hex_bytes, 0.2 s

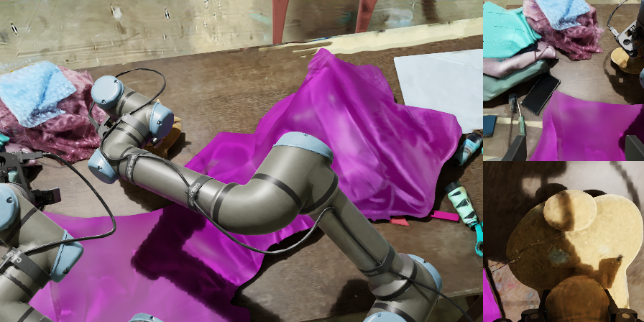R -243 1643 965, 19 97 17, -68 0 74, 46. L -430 1275 605, -13 87 48, 98 3 20, 87. Camera 1720, 0 88 48, 100 0 0

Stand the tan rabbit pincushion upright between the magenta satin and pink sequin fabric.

81380582A800800800EEA80080080080080080000B
